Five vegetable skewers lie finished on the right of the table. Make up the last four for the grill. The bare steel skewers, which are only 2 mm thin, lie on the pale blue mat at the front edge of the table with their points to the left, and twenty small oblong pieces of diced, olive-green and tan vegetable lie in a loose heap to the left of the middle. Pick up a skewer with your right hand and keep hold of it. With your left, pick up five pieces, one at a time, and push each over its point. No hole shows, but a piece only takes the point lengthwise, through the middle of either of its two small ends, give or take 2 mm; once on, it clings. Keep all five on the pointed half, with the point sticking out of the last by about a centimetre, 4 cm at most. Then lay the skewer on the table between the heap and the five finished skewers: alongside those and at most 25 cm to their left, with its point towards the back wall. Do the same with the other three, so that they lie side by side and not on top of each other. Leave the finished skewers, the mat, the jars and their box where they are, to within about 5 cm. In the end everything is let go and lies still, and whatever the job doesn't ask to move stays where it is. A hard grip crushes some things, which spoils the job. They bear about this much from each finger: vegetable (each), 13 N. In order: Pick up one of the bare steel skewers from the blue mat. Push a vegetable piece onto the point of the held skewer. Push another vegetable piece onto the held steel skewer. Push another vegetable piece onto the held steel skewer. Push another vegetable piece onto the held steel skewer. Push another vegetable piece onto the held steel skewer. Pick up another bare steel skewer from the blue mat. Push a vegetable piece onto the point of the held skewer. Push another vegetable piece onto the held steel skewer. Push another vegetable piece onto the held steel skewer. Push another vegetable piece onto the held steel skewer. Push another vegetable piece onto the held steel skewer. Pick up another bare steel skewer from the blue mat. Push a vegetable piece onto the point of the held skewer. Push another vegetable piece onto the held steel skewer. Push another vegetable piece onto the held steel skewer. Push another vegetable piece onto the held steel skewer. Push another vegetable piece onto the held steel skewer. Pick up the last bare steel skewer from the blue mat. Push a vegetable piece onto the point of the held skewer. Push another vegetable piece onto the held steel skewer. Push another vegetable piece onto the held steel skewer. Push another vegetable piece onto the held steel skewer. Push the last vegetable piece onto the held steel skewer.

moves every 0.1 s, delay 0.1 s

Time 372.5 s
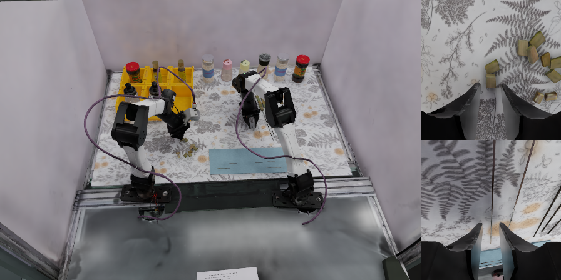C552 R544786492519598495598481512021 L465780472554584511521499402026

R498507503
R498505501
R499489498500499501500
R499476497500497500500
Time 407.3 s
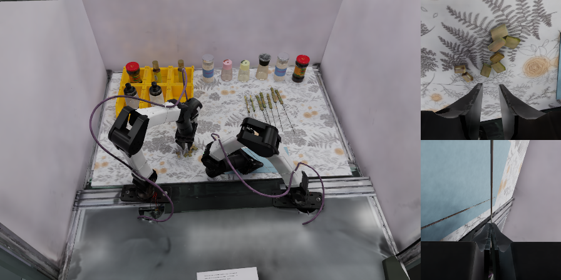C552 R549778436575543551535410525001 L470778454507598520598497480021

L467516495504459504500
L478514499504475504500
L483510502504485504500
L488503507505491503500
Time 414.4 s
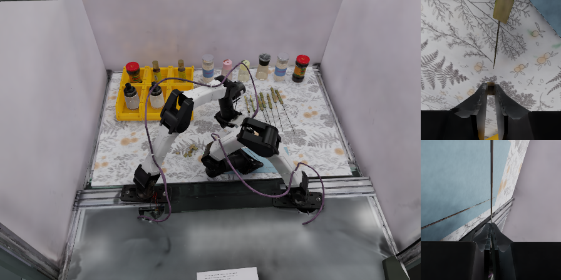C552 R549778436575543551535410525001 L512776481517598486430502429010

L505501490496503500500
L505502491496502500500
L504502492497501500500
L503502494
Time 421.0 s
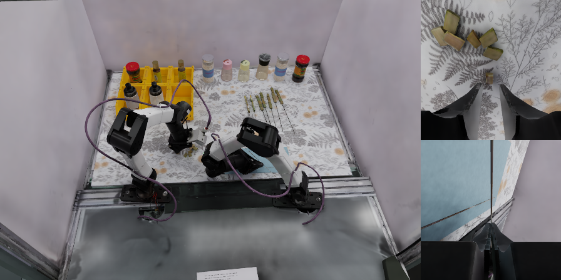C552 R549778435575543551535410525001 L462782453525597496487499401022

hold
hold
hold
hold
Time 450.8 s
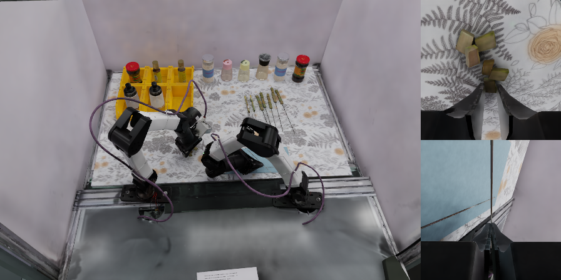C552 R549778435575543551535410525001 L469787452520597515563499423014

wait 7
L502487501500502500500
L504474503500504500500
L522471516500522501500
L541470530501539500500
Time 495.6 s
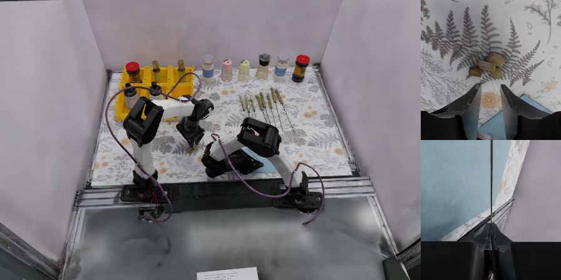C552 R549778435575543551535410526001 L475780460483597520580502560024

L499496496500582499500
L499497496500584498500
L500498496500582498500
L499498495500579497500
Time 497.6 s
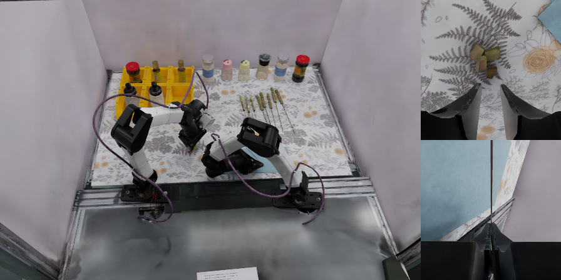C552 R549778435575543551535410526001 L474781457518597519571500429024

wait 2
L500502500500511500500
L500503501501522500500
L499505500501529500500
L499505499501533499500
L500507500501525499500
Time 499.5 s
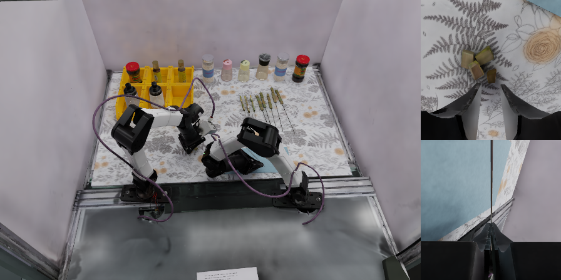C552 R549778435575543551535410526001 L472785456523596513544501410024

L500506499
L500505499
L501503499
hold
hold
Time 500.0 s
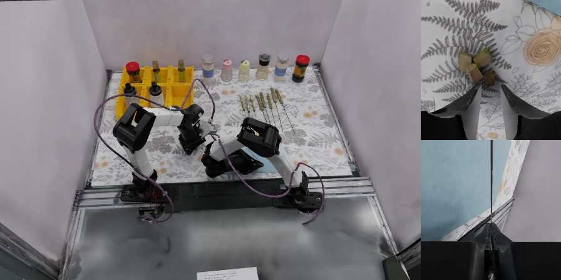C552 R549778435575543551535410526001 L472787456523597511543500410024

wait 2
L502500501
L503500502
L505500502
L507499504
L509498505
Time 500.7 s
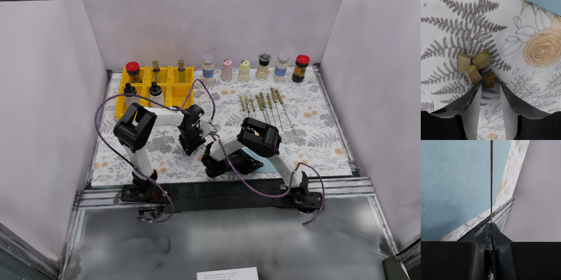C552 R549778435575543551535410526001 L472788455522597510543499410024

L511498506
L511498506
L510498506
L509498505
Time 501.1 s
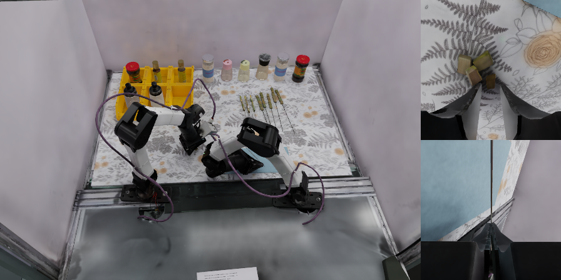C552 R549778435575543551535410526001 L472788456522597509543499410024

L509498505
L509498505
L509498505
L509498505
L509498505
L511497506502501498500
L514497507503501498500
L516496508503501498500
L518496509503501497500
L516496508503501497500
L514496508503500497500
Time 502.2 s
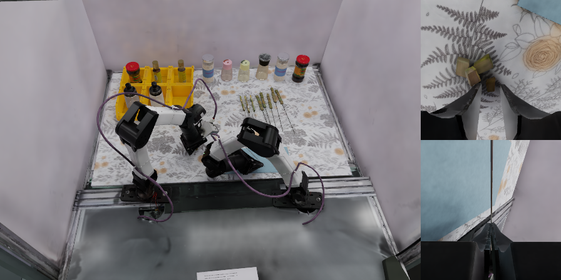C552 R549778435575543551535410526001 L474788456522597509542499409024

L513496507503500498500
L513496507503500498500
L513496507503500497500
L512496506503500498500
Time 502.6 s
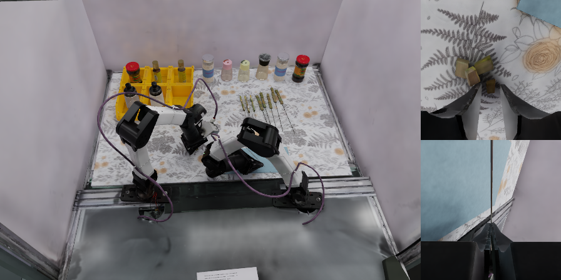C552 R549778435575543551535410526001 L474788457522597510542499409024

L510496506502499498500
L508496505
L506497504
L503497503
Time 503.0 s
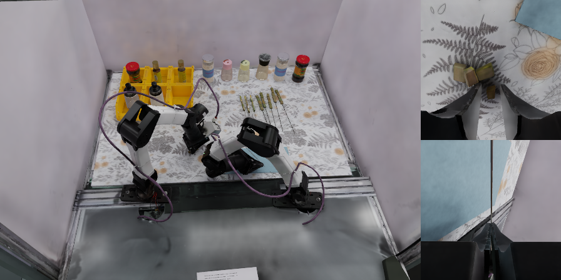C552 R549778435575543551535410526001 L477788458524597511542500409024

L501497501
L500497500
L499498500
L499499499
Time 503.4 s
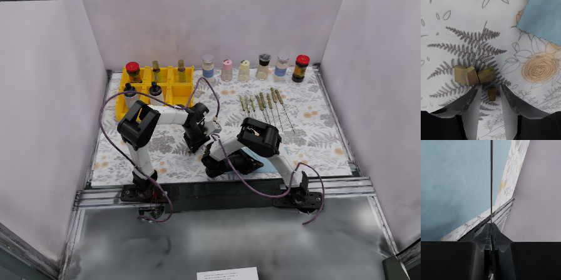C552 R549778435575543551535410526001 L478787458525596512542500409024

L498499499
L498499499
L498499499
L498499499
L498500498
L498500499
hold
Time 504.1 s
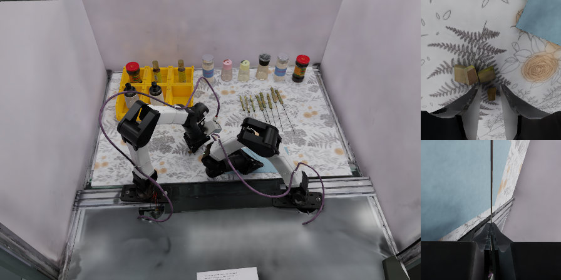C552 R549778435575543551535410526001 L478787458524596512542500409024

hold
L497500499
L494500498
L492501496500501501500
L490501495
L490502494
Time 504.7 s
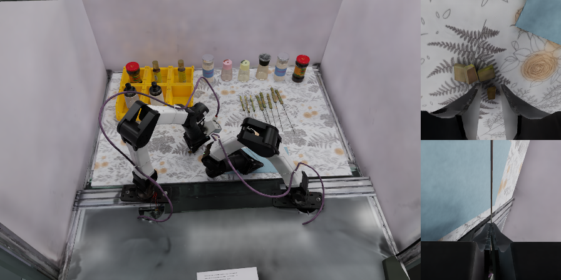C552 R549778435575543551535410526001 L477786458524596512542500409024

L490504494
L490506494498501502500
L490506494498501502500
L490506495498500502500
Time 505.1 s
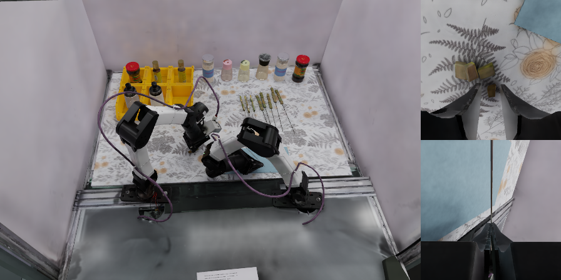C552 R549778435575543551535410526001 L477786458525596512542501409024

L491506495
L492505496
L495503497
L498501499
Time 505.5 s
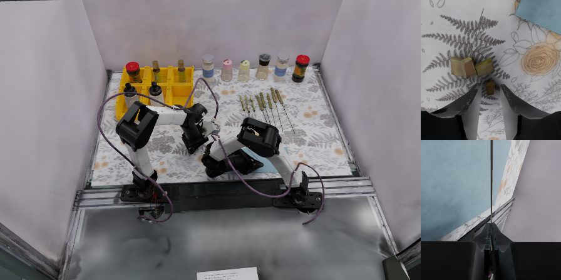C552 R549778435575543551535410526001 L475787457523597511542500409024

hold
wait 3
L501493501
L500486501
L501481501
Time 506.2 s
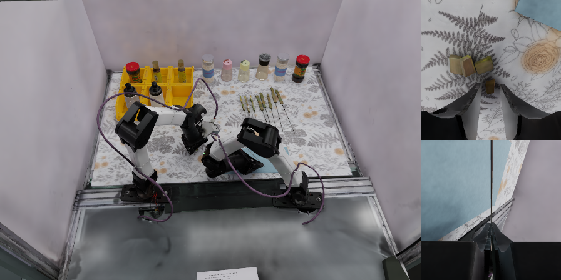C552 R549778435575543551535410526001 L475787457523597510542500409024

L502478502
L505481505
L505486505
L504491505
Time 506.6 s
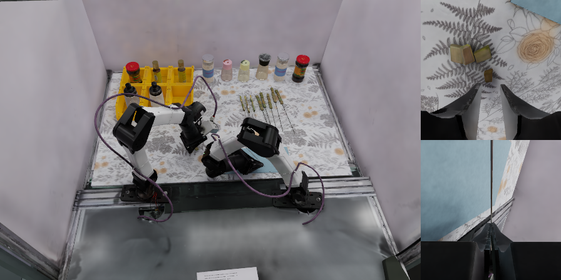C552 R549778435575543551535410526001 L474783456522597510542500409024

L505492505
L506492506
L506492507
L506493506
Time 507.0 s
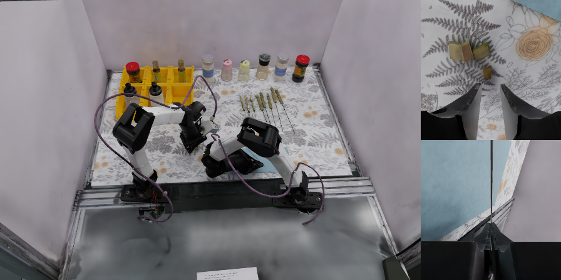C552 R549778435575543551535410526001 L474782455522597509542499409024

L503497503
L501500501
hold
hold
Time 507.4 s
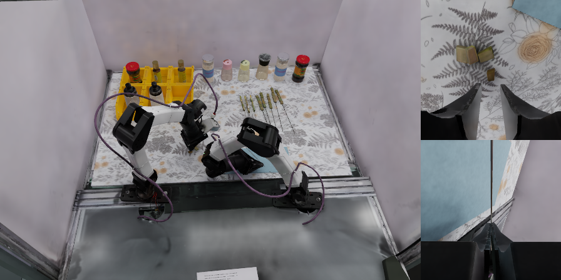C552 R549778435575543551535410526001 L475781457523597511542500409024

L502503501
L503505502500501499500
L504508504
L504509504501502499500
L504512504
L504513503
L503513501
L501516499
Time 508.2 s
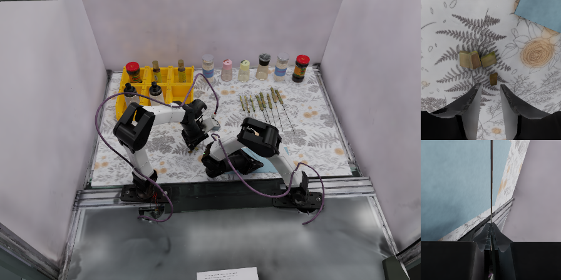C552 R549778435575543551535410526001 L476782458524596512541501409024

L499518497
L498517496
L496518493497501502500
L495517491496501502500
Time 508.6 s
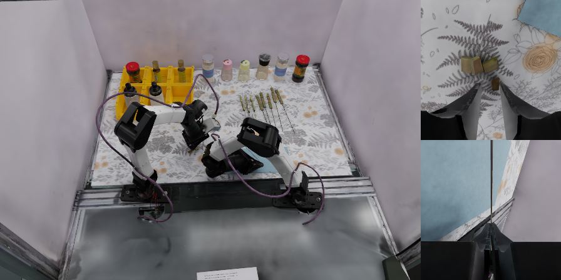C552 R549778435575543551535410526001 L476783459525596513541502409024

L494516491496501502500
L495515491497501502500
L496514492497501501500
L496513493
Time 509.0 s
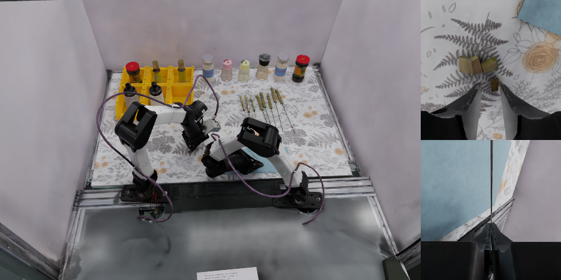C552 R549778435575543551535410526001 L476784459524596512541501409024

L496513493
L496512494
L497511494
L499506497
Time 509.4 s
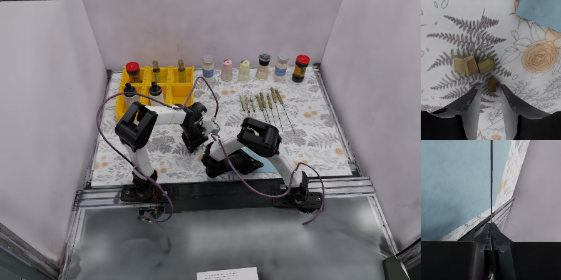C552 R549778435575543551535410526001 L475786457524597510540500408024

L500503500
hold
hold
hold
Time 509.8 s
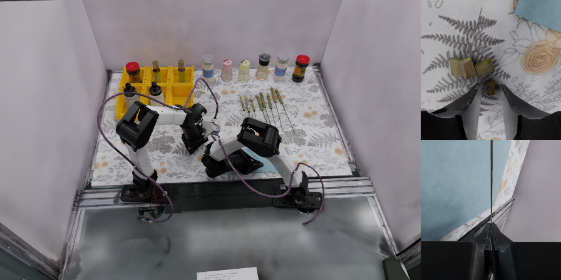C552 R549778435575543551535410526001 L475787457524597510540499408024

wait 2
L500500499500500501495
L500500499500500501495
L499500499500499501494
L500500499500499501494
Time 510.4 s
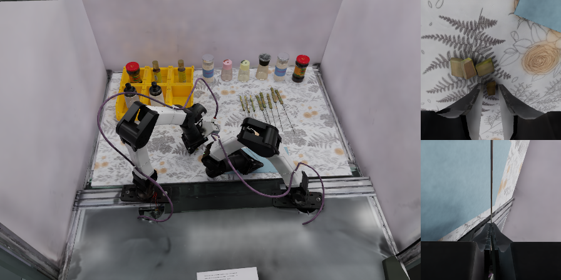C552 R549778435575543551535410526001 L475787457524597510540499408019

L500499499500499501495
L499500499500500501494
L499499500500500501495
L500499500500500501495
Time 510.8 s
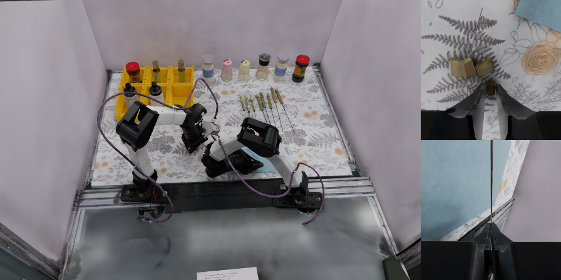C552 R549778435575543551535410526001 L475787457524597510540499408012

L500499500
L500499500
L499500500
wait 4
L503486502500503500500
L506472504500506500500
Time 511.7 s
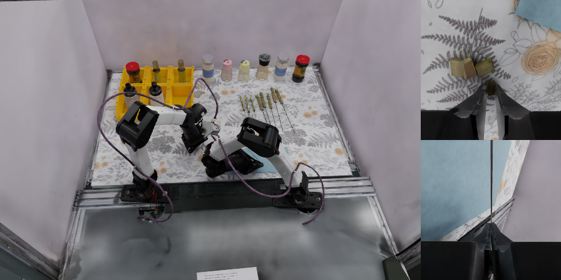C552 R549778435575543551535410526001 L475787457523597510540500408010

L527470519500525500500
L548475532501544498500
L562486539500561499500
L564495537498570499500
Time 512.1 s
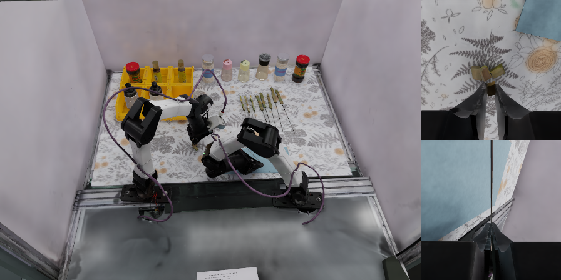C552 R549778435575543551535410526001 L483780465523597506521501402010

L563493535498574499500
L562490535498575498500
L553489524497567498500
L543491512496559499500
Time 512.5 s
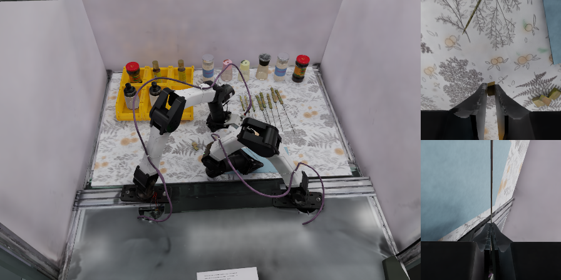C552 R549778435575543551535410526001 L503780481520598492459501409010

L528493492495544499500
L520493480495532499500
L511494478495520499500
L509493484496512497500
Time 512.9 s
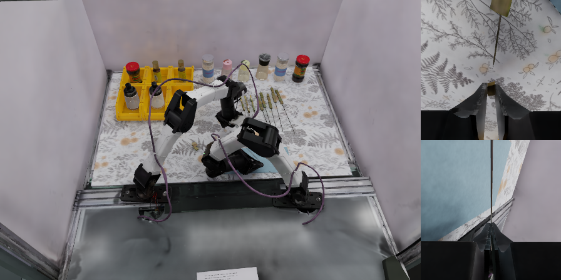C552 R549778435575543551535410526001 L513780483513598484426499433010

L507493492497506496500
L505495495497504496500
L505495496497503496500
L506495497497503496500
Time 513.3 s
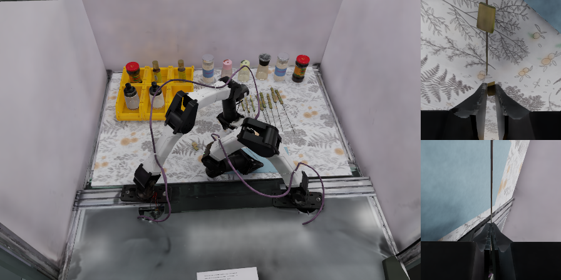C552 R549778435575543551535410526001 L514779481511598482422498437010

L505496498498502496500
L503497499499501497500
L501500499
hold
